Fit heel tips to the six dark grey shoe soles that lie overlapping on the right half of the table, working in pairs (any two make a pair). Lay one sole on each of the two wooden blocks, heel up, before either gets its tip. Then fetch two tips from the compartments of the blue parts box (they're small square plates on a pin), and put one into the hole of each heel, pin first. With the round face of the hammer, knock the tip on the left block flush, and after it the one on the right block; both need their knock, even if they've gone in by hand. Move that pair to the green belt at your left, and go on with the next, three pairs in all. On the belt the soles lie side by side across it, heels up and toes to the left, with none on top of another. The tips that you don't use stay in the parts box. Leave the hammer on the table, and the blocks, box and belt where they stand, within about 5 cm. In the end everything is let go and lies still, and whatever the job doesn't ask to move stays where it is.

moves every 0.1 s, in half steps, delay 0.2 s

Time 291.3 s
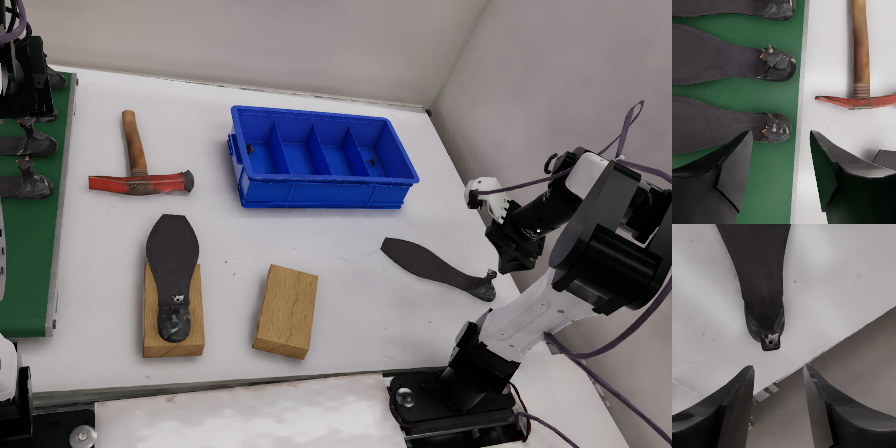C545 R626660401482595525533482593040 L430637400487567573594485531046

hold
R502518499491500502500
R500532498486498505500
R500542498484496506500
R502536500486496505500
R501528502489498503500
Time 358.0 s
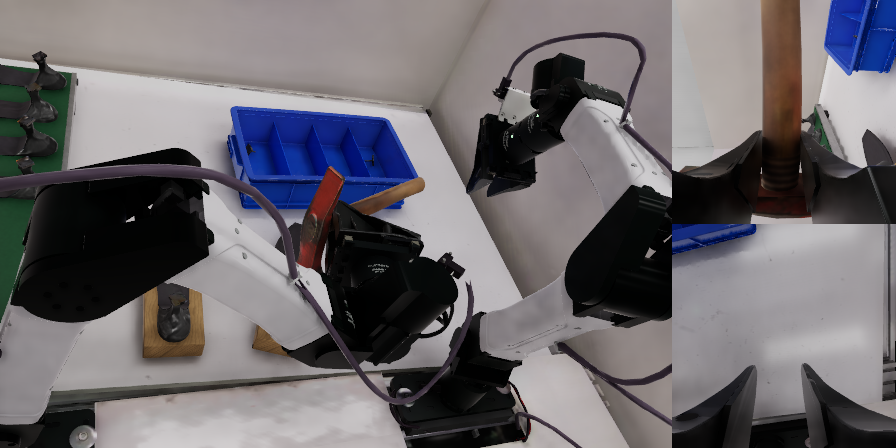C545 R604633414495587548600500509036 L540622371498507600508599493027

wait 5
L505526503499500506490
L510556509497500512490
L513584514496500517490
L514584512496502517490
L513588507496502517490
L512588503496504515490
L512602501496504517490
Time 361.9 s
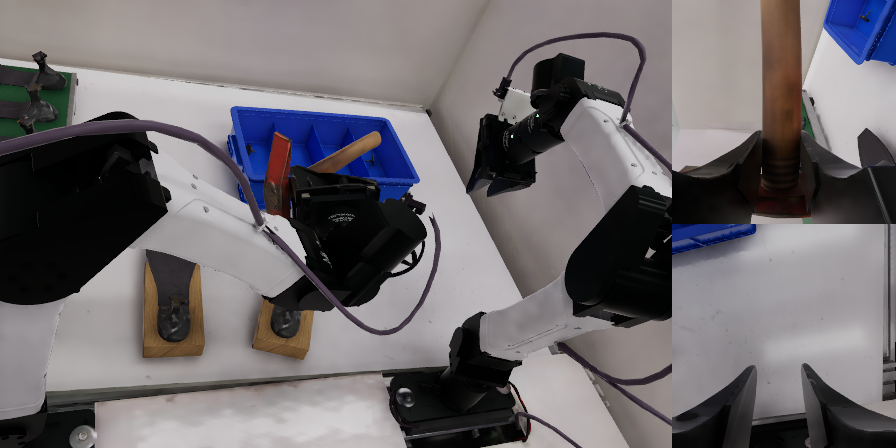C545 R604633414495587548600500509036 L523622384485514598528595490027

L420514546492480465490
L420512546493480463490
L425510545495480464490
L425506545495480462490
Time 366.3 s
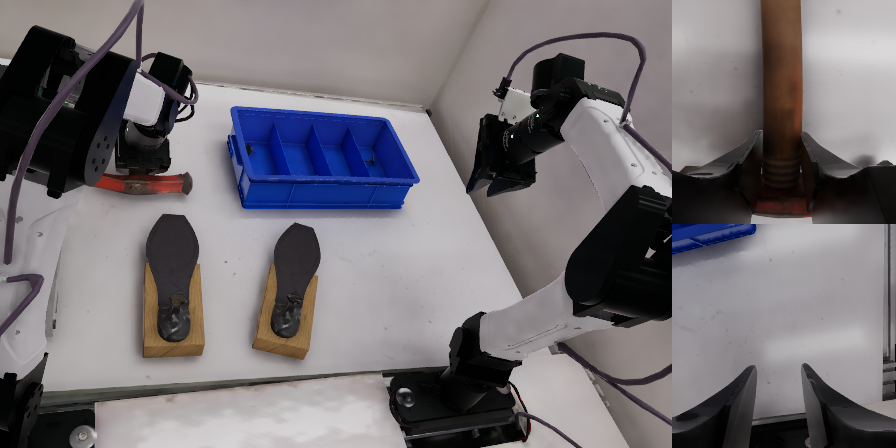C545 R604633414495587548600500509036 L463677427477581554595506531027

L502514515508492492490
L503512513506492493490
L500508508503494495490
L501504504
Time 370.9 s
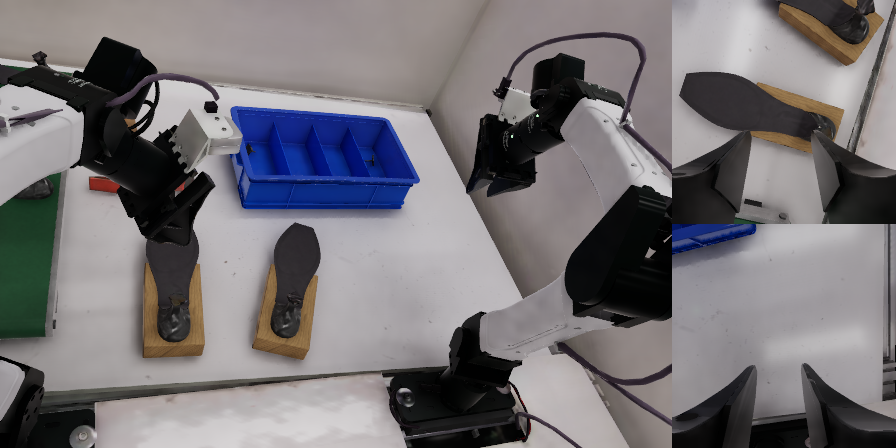C545 R604633414495587548600500509036 L493640365568569526544491411048

L531540444488536491500
L528540456490524491500
L525544459489518493500
L522536469493514494500
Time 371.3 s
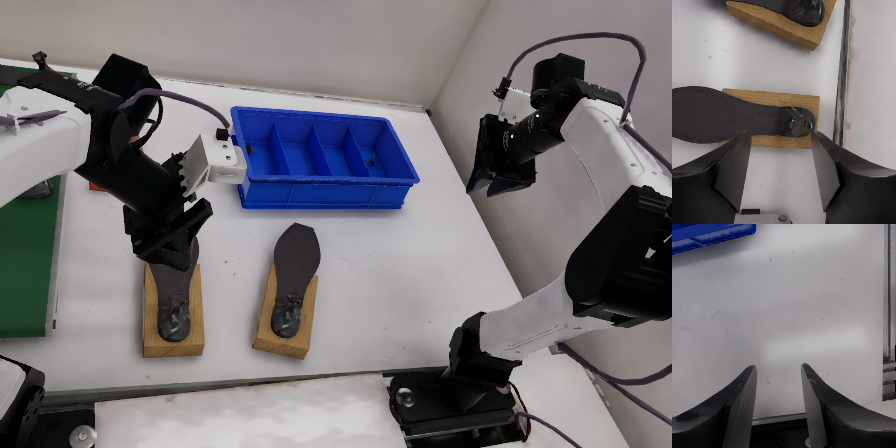C545 R604633414495587548600500509036 L495644358572569512528487405048

L521528474496510493500
L521526476496510493500
L520526478496508493500
L520528478493508494500
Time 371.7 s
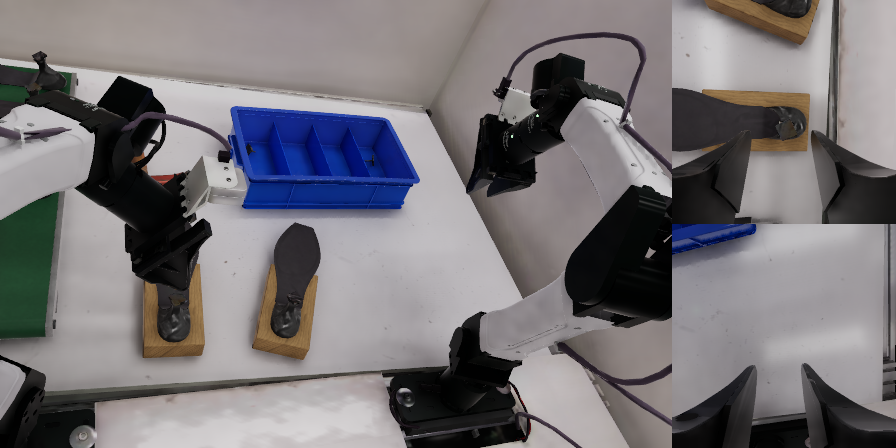C545 R604633414495587548600500509036 L496647356572569510526487404048

L518524478493506494500
L515518481493506494500
L515514483491504494500
L515512483491504496500
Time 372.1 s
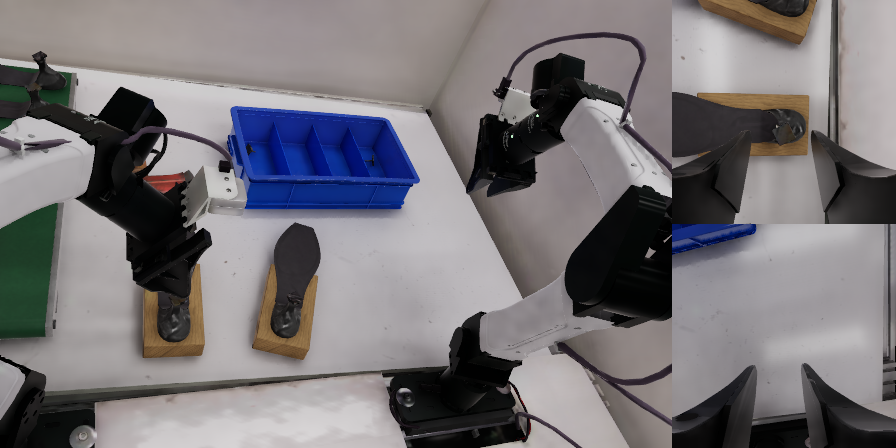C545 R604633414495587548600500509036 L497649355573568510524488404048

L513514481489504495500
L513514481489506495500
L511514482491504496500
L509510488493504496500
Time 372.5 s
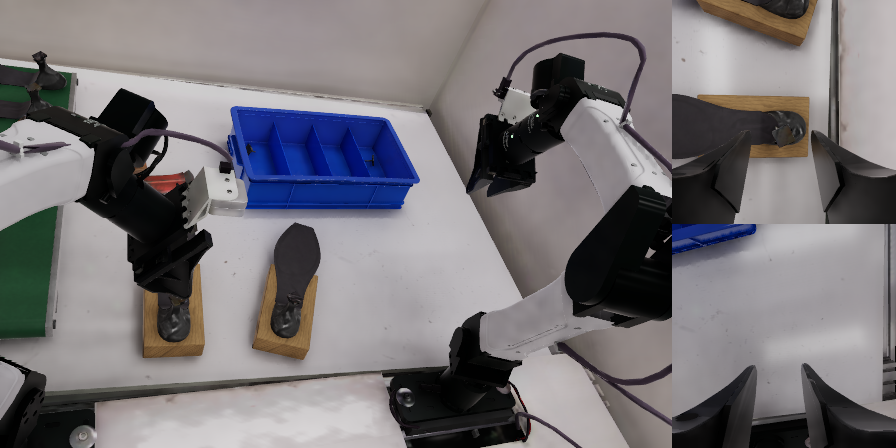C545 R604633414495587548600500509036 L498650355573568509524487404048

L506506491495502497500
L503502497
hold
hold
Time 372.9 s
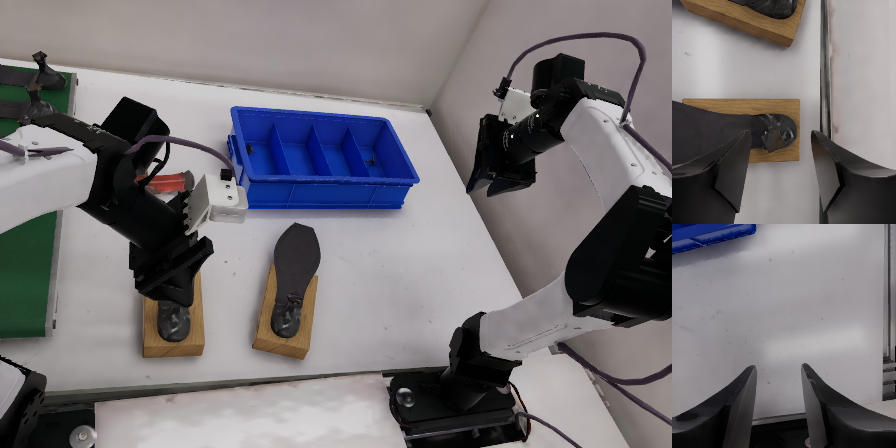C545 R604633414495587548600500509036 L499651353574567506522484404048

hold
hold
L498520501
L498534501500502502500
L497542503
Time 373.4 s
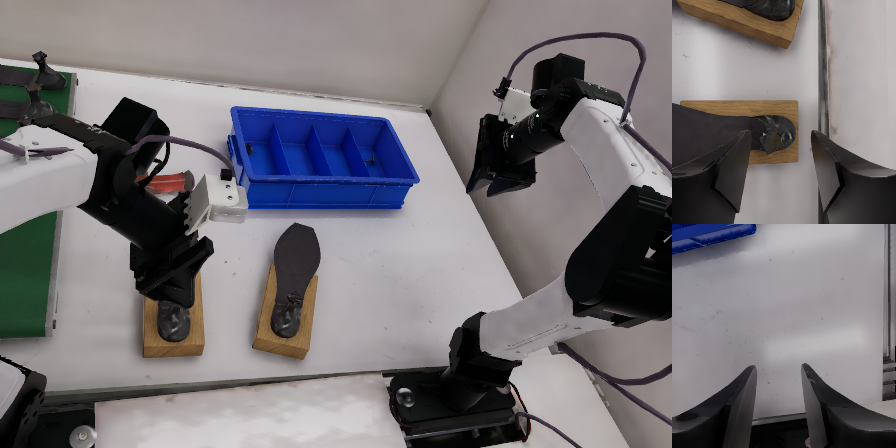C545 R604633414495587548600500509036 L499652352575566505522483404048

L498530508
L499522510506502500500
L499516510509502498500
L498518508506502500500
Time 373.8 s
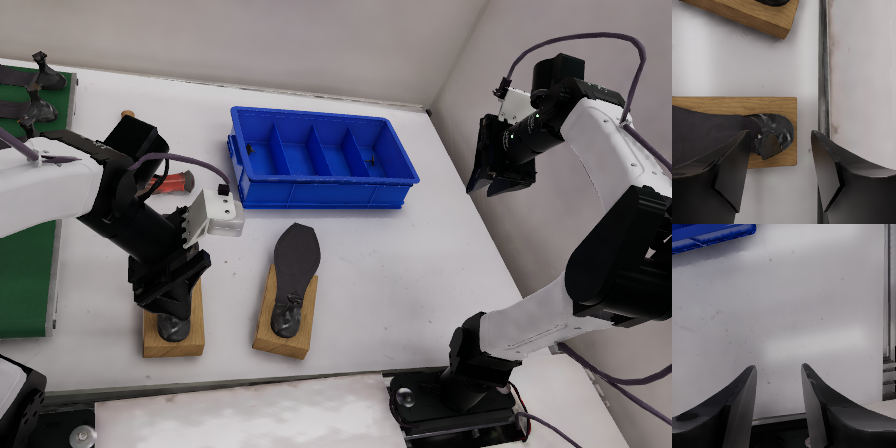C545 R604633414495587548600500509036 L499657352574567503522481404048

L498518508506502500500
L499516510506502500500
L500516508506502500500
L500514508506502500500
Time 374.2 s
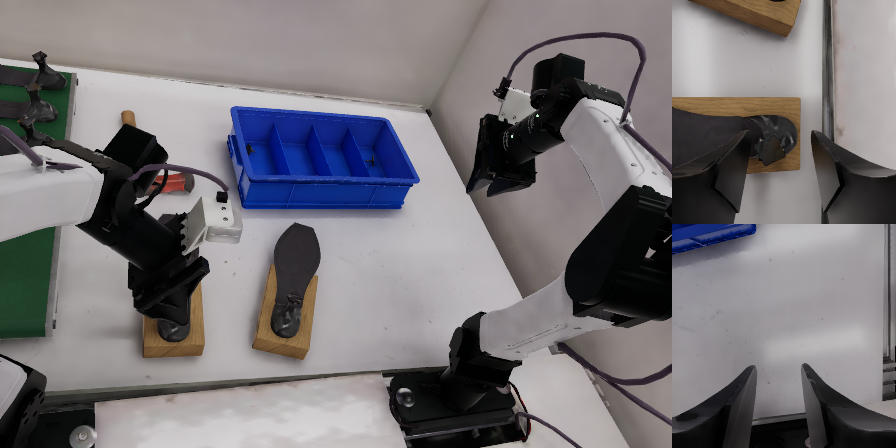C545 R604633414495587548600500509036 L499661352574567503522481404048

L498508508506502500500
L498502508506502500500
L498500508506502500500
L499498506506502500500
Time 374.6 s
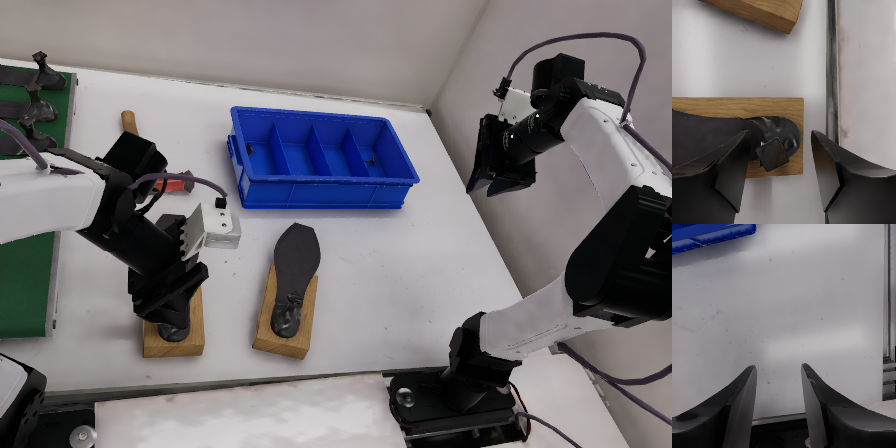C545 R604633414495587548600500509036 L499663352574567504522481404048

L499500506
L499500506
L499498504
hold
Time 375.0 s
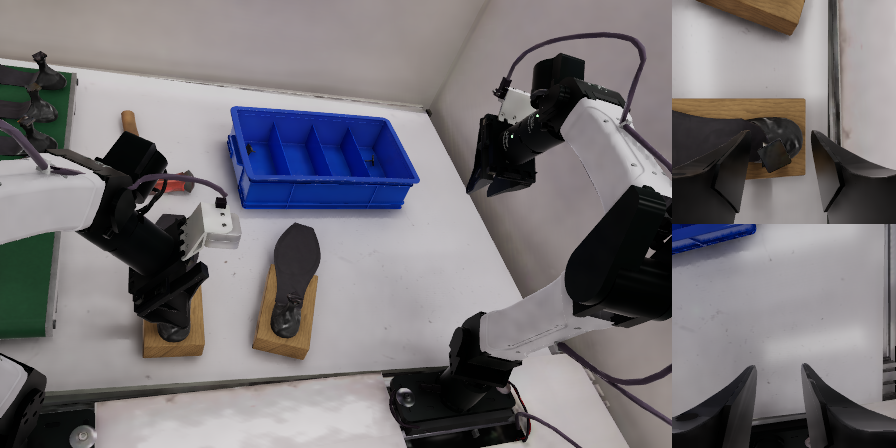C545 R604633414495587548600500509036 L499663352574567504521482404048

hold
L498498501502500500460
L498498501500500500460
L498500500500500500464
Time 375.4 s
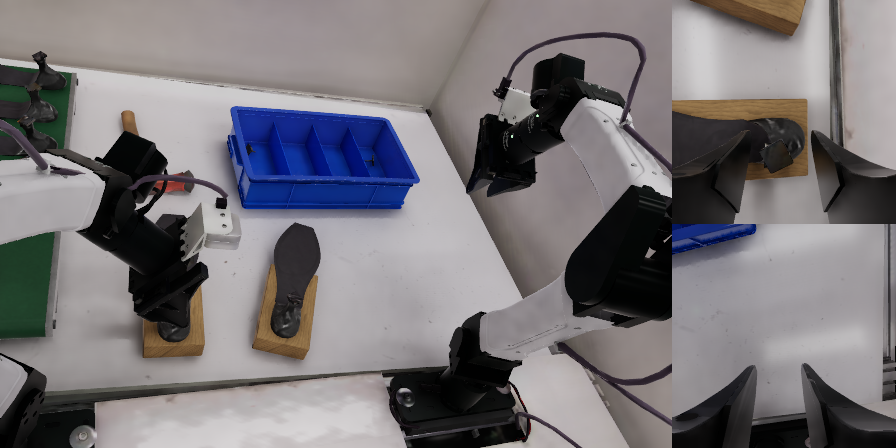C545 R604633414495587548600500509036 L499663353574567504520483404036

L498500500500500500482
L498500500498498500482
L498500500498498500482
L498472500
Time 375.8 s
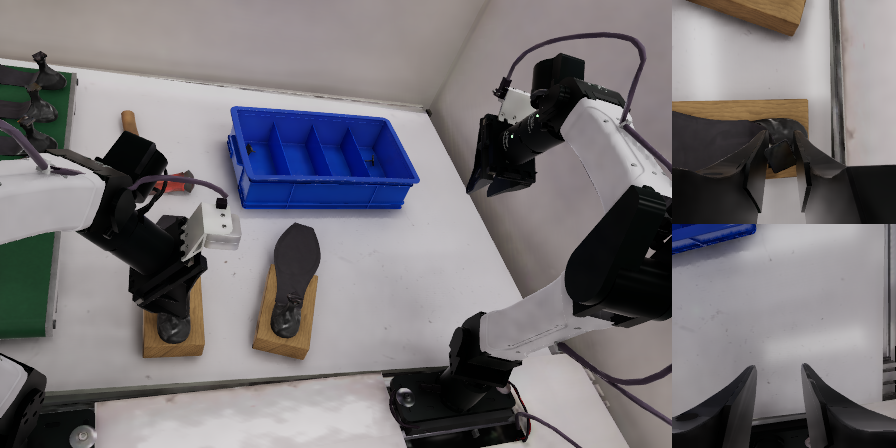C545 R604633414495587548600500509036 L499663353575567505520484403019

L500446498
L498400501
L496362507
L474372512500492500490
L450402508498484501490
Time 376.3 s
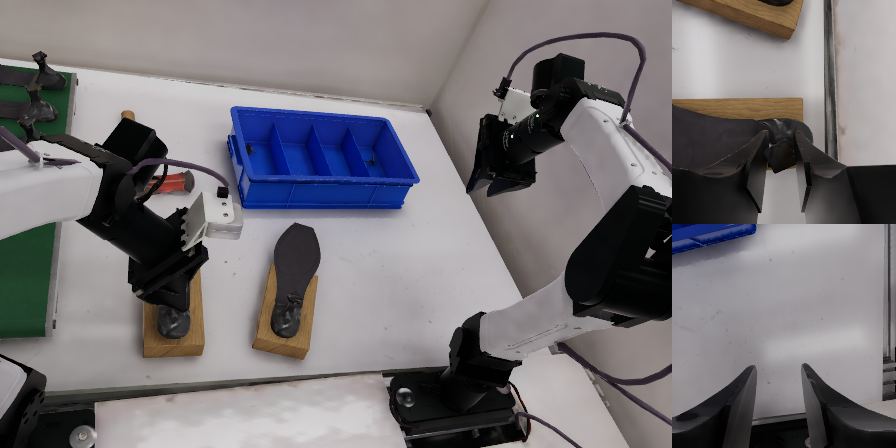C545 R604633414495587548600500509036 L499649355575566507521486403019

L445450498491470502490
L452474496491462502490
L461482500494456500490
L456488511496448501490
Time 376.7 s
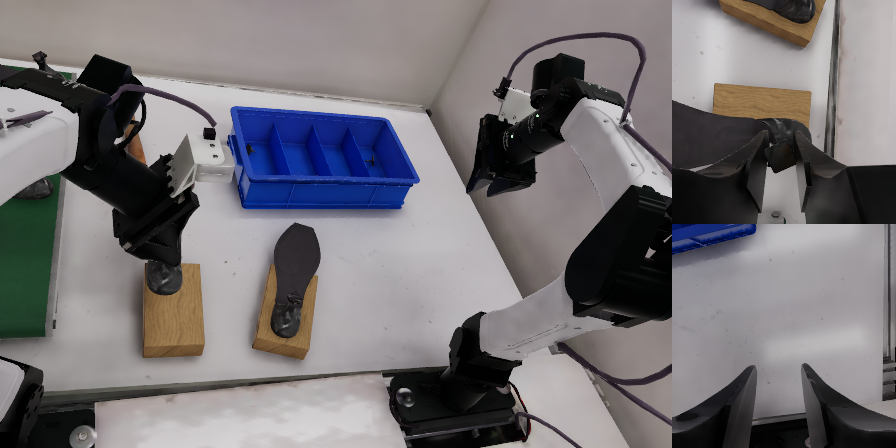C545 R604633414495587548600500509036 L492640357574566515532486406019

L443500522493442502490
L436502533495440503490
L432502540499440504490
L429500542499440506490
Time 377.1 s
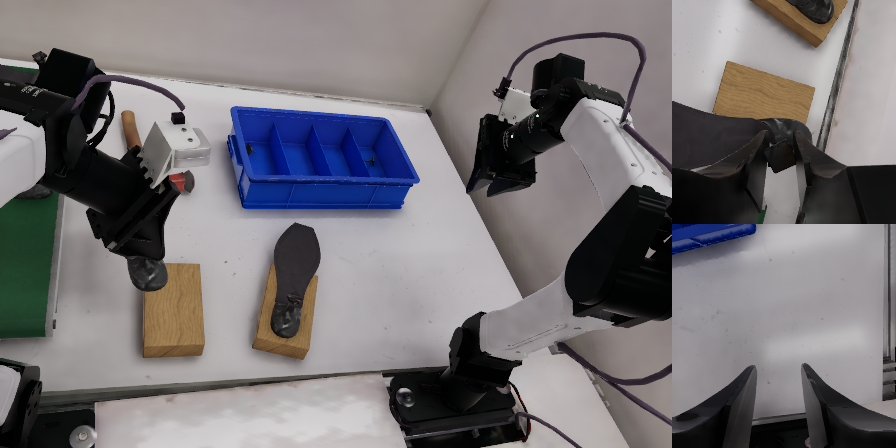C545 R604633414495587548600500509036 L485638358569565531553482417019

L429500542500440506490
L427498543500440506490
L425500543503438505490
L423496542503438505490
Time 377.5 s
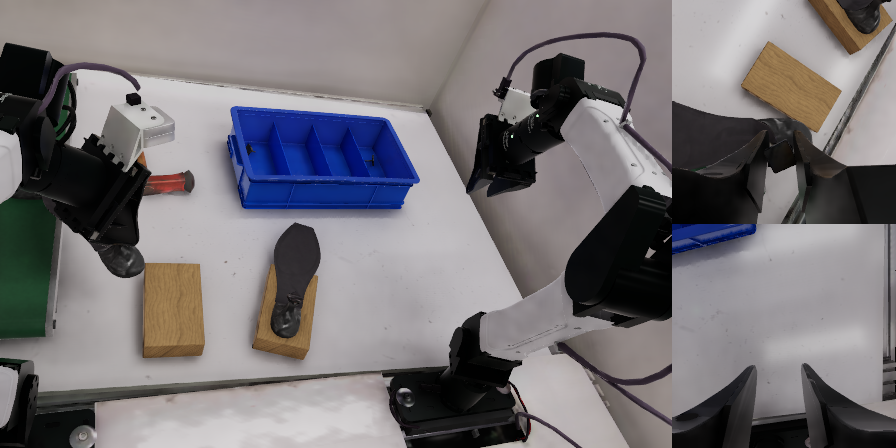C545 R604633414495587548600500509036 L475639362559566547573481435019

L423496544503438505490
L421494544503438505490
L420494546503438505490
L417494543504436507490
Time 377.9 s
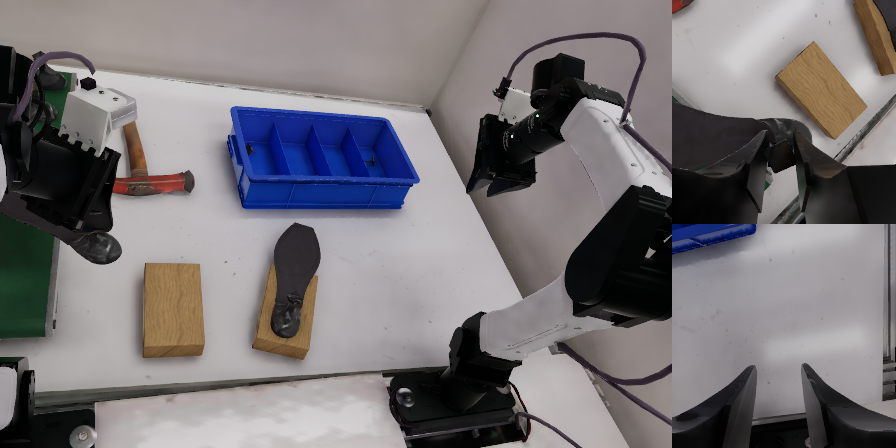C545 R604633414495587548600500509036 L466639365544567560588481456019

L416492545504436507490
L414492544506434508490
L414490544506434508490
L417492543504432507490
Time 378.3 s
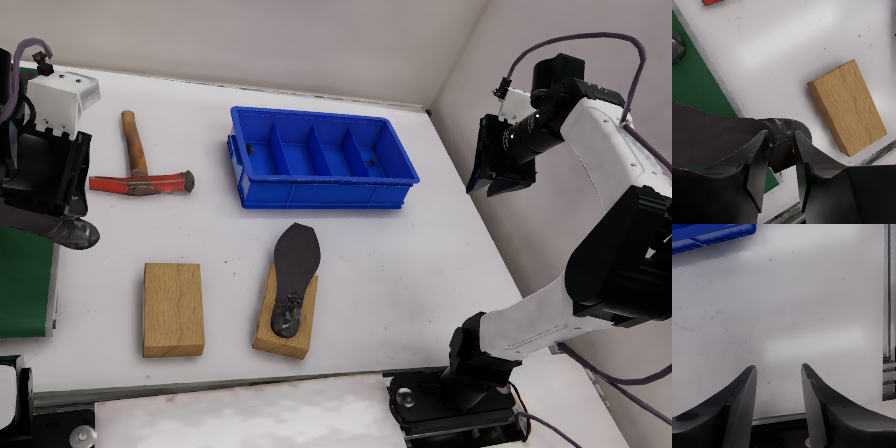C545 R604633414495587548600500509036 L456640369527568568596481481019

L424494540505432505490
L429496535505430505490
L427508537507436506490
L422520538508442508490
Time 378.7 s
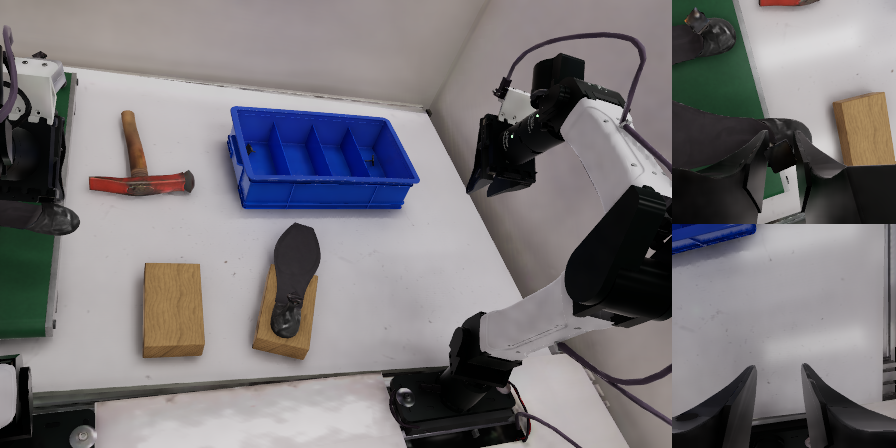C545 R604633414495587548600500509036 L448640372508569572598482507019

L435516535508456508490
L449520530508470508490
L458514528512478509490
L462520527512482509490
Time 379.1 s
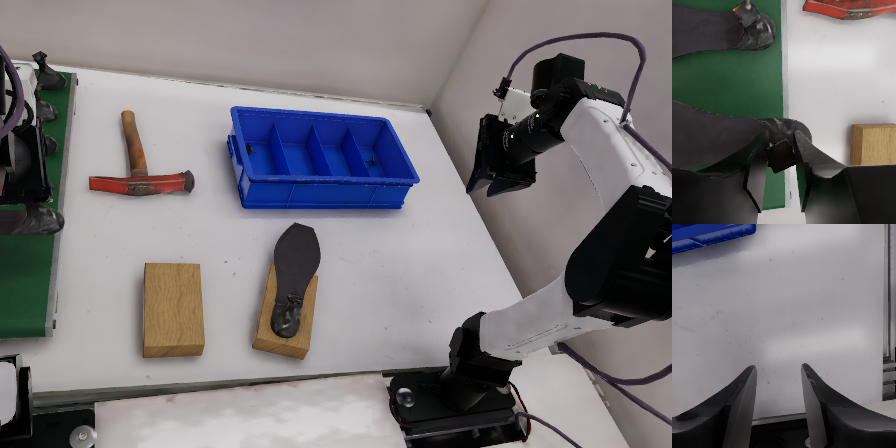C545 R604633414495587548600500509036 L442646374495571570595483525019

L465520524510484509490
L467512525512486509490
L469502525512486509490
L469500525512488509490
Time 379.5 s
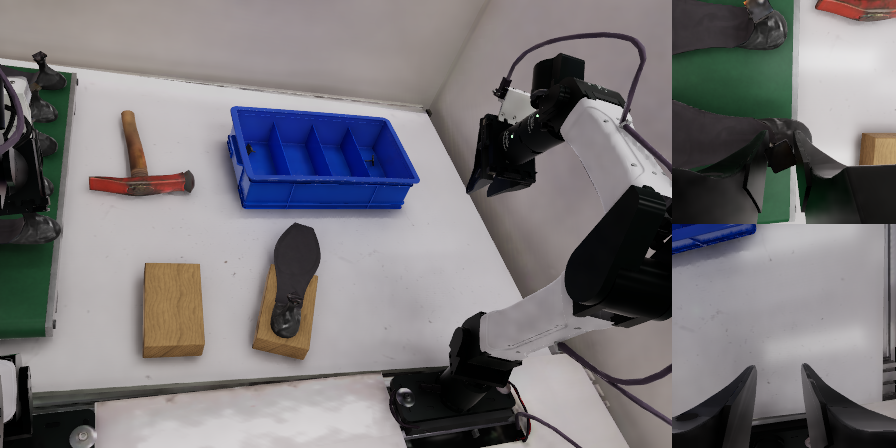C545 R604633414495587548600500509036 L441652374493571570595482527019

L471500524512488509490
L472502522510488509490
L472504520510488509490
L472496522510490509490
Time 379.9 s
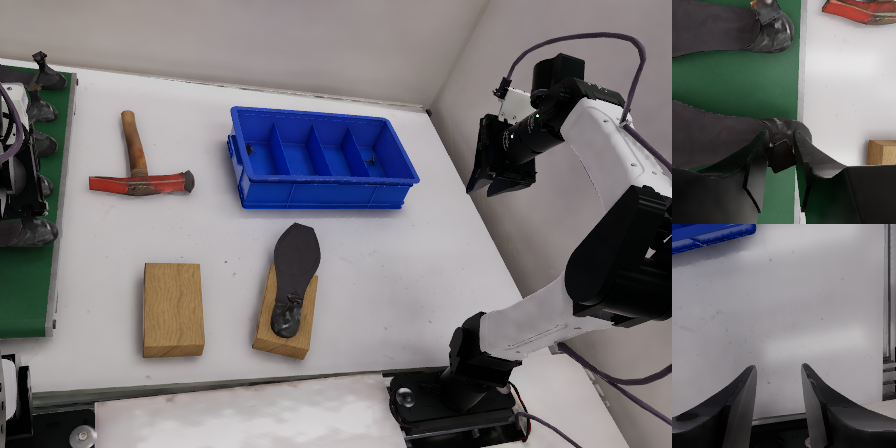C545 R604633414495587548600500509036 L440655375493570571595483527019

L474492520510490509490
L477486519508490508490
L479486517508490508490
L479488517508490508490
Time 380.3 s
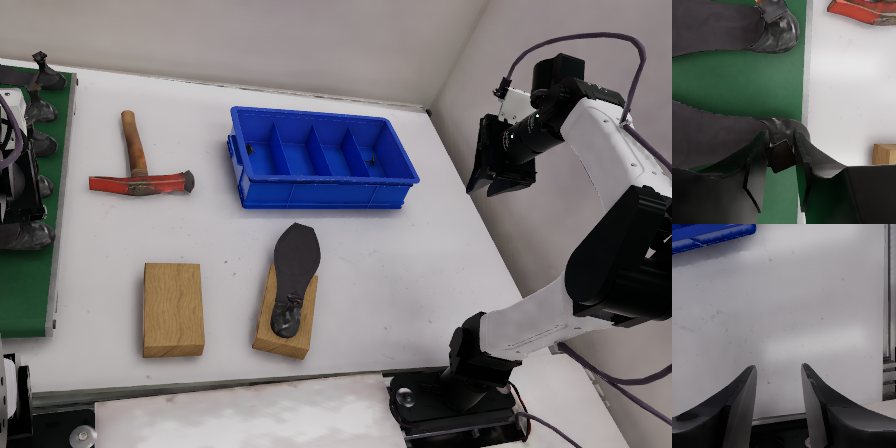C545 R604633414495587548600500509036 L439656375492570571594483528019

L479488517508490508490
L482488514507492506490
L487492511505494505490
L492494506
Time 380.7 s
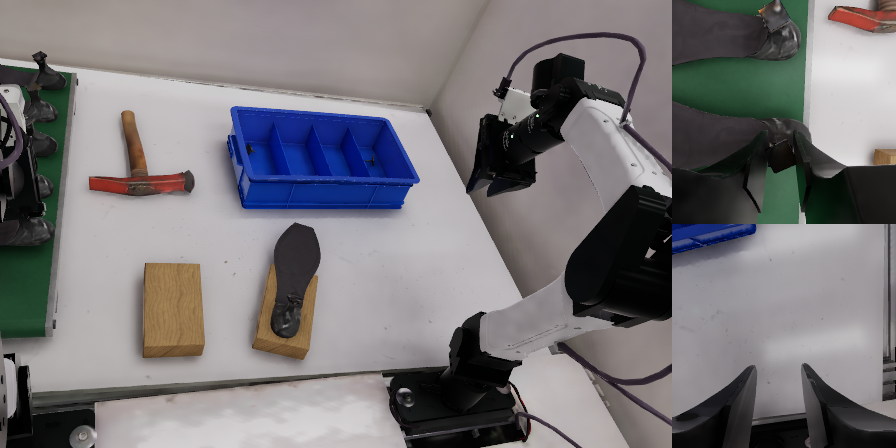C545 R604633414495587548600500509036 L438655377489568573594484529019

L495496503
hold
hold
hold
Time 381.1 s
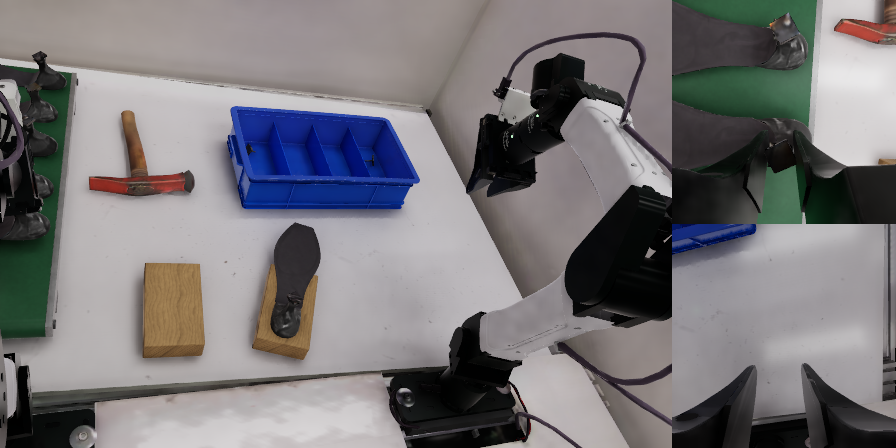C545 R604633414495587548600500509036 L436654377486567573594485531019

hold
L501508502
L501514504
L500520506
L501524504499502498490
L501524502
L501522502
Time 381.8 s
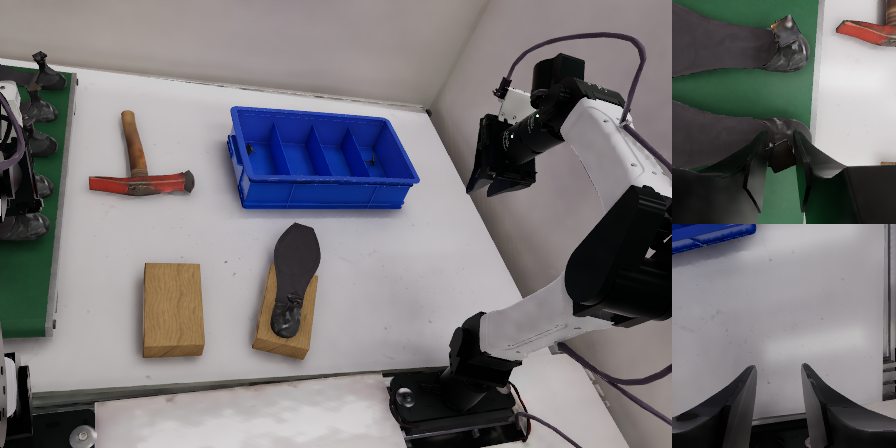C545 R604633414495587548600500509036 L436656378486567573594485531019

L502522500
L502516500
L502510500
L502504500
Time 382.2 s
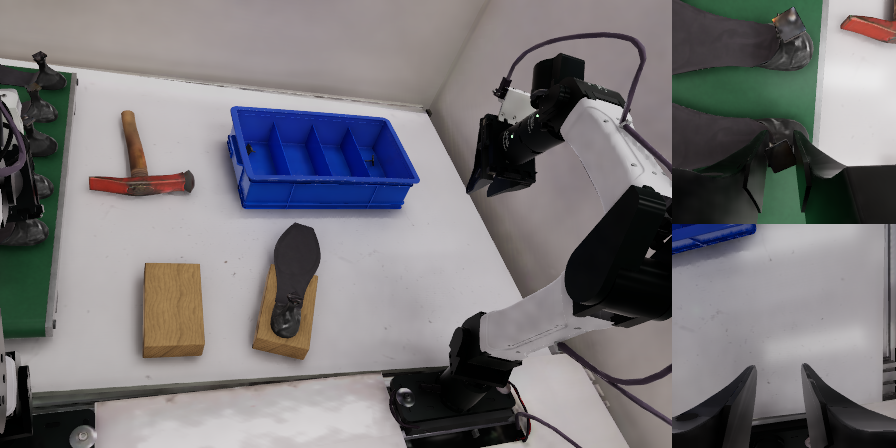C545 R604633414495587548600500509036 L436659378487567573594485531019

L502506499
L502506499
L502506499
L503506497
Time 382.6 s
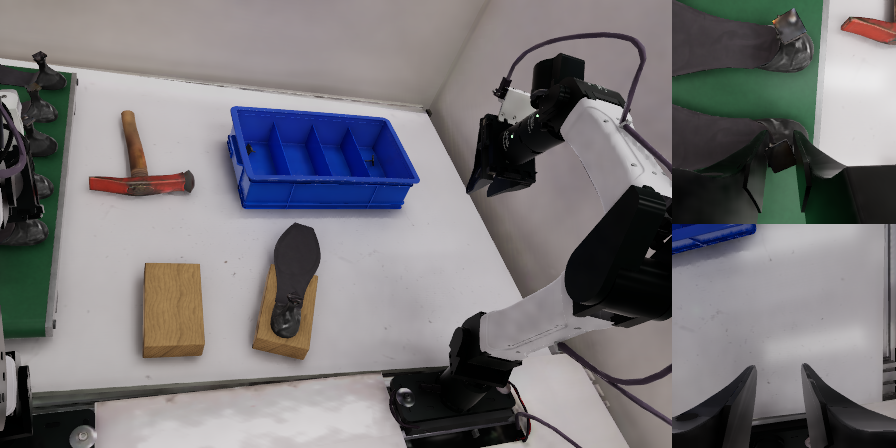C545 R604633414495587548600500509036 L436659379486567573594485531019

L503506497
L502504499
hold
hold
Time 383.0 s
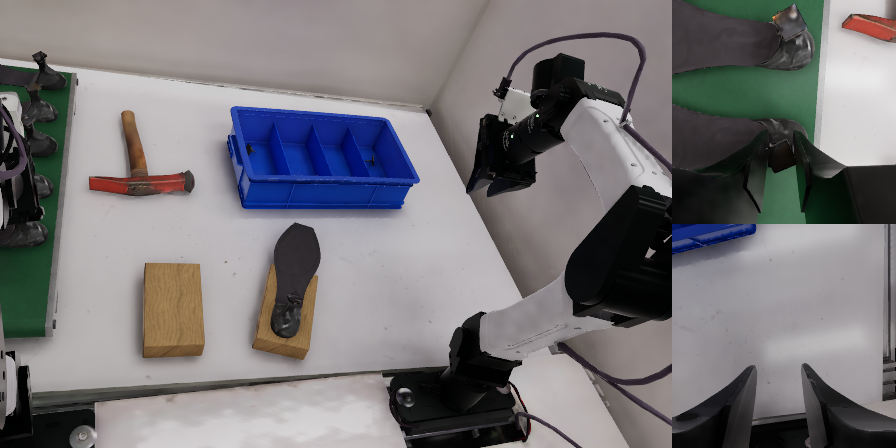C545 R604633414495587548600500509036 L436660378487567573594485531019

L502498500500502500528
L502498500500502500528
L500498500500502500525
hold
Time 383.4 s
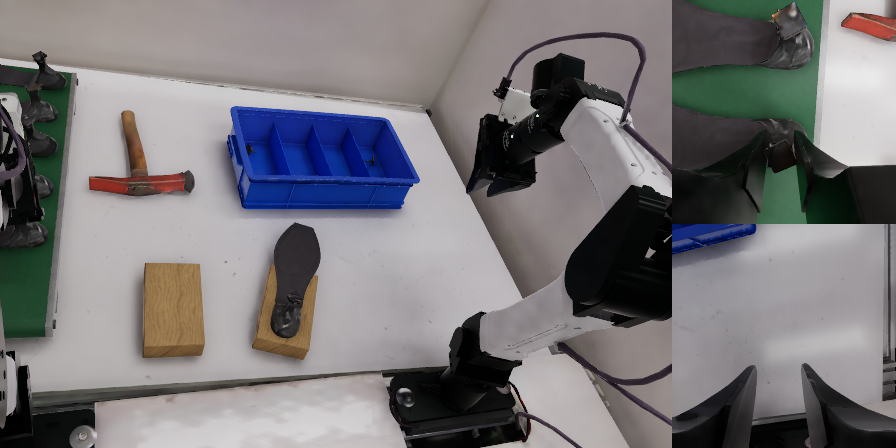C545 R604633414495587548600500509036 L436660378487567573594484531044

hold
hold
hold
L500456500
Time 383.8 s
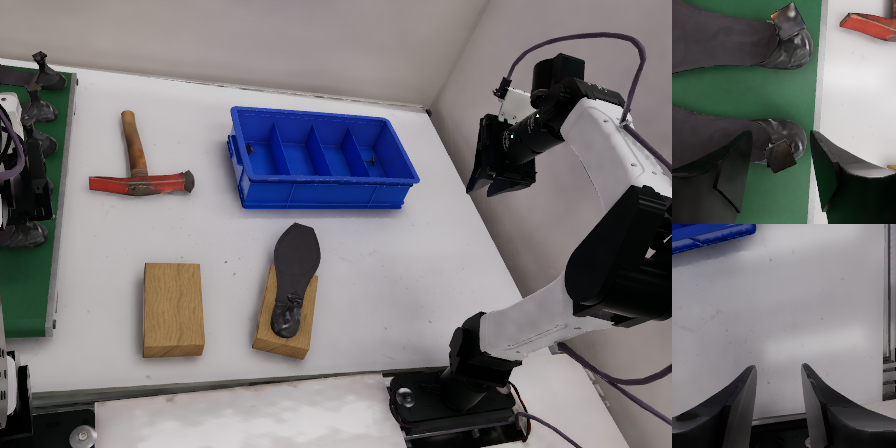C545 R604633414495587548600500509036 L436660378488567573594484530046

L500412500
L517376498
L535364491
L554414475494514499500
L562466466486528497500
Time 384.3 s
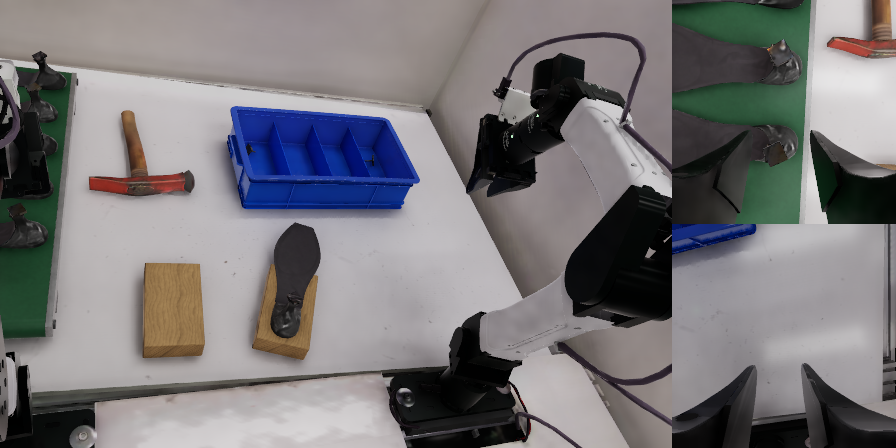C545 R604633414495587548600500509036 L436642381487562577595485528046

L563504463482536497500
L574512467486546498500
L591502474492554500500
L599494476498556500500
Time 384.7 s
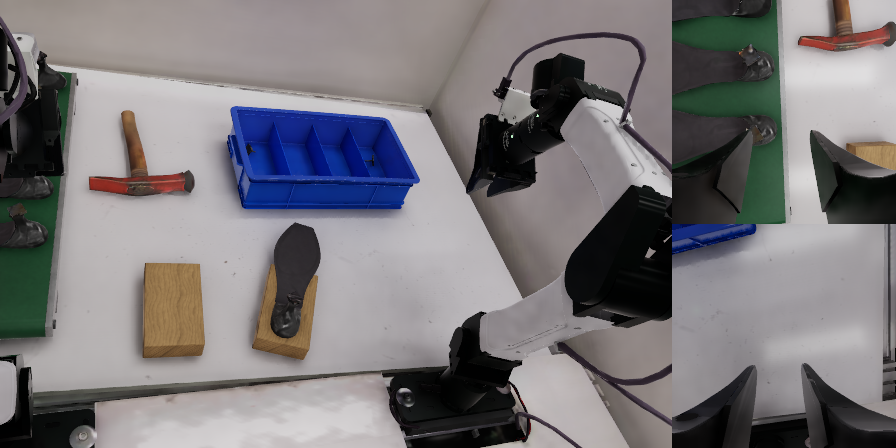C545 R604633414495587548600500509036 L444639378498566575598485516046

L601494476500556500500
L601494476500556500500
L597498475498554500500
L598502473496554499500
